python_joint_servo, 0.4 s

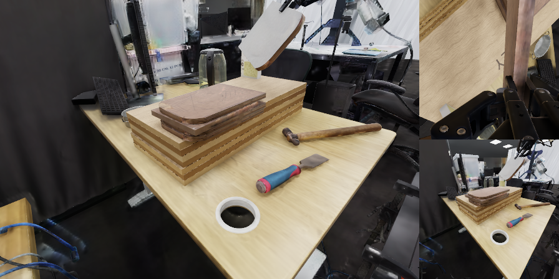R joints 2 -12 -18 -125 35 130 -6, 573 -75 379, 45 38 -81, 36 75 56, 15. Camera 164 513 357, 70 -51 -50, -61 -79 -4
arm.servo_j([0.040, -0.209, -0.317, -2.188, 0.605, 2.273, -0.097])
arm.gripper.move(0.015)

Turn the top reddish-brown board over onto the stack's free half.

arm.servo_j([0.065, -0.280, -0.410, -2.421, 1.104, 2.470, -0.360])
arm.gripper.move(0.000)
